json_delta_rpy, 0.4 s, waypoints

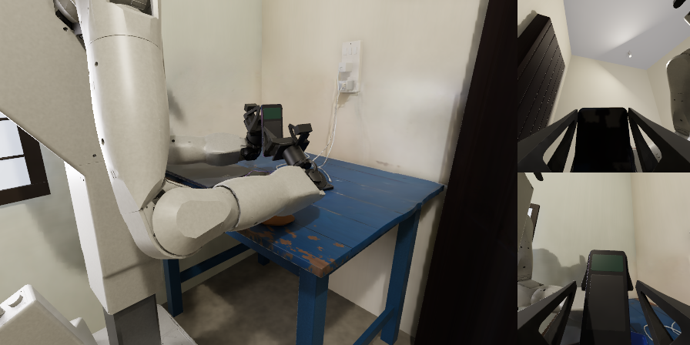R 446 -179 241, 18 78 59, 97 -23 1, 89. L 464 -122 295, -15 -63 76, -97 25 1, 75. Camera -229 -824 411, 64 70 -31, 74 -68 0

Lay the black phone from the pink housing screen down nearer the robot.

{"right": {"position": {"x": 2.5, "y": 0.3, "z": 1.3}, "rotation": {"roll": 0.1, "pitch": 0.1, "yaw": -0.7}, "grip": 1.00}, "left": {"position": {"x": 2.7, "y": 2.1, "z": 5.1}, "rotation": {"roll": -0.9, "pitch": -0.4, "yaw": 0.1}, "grip": 0.38}}
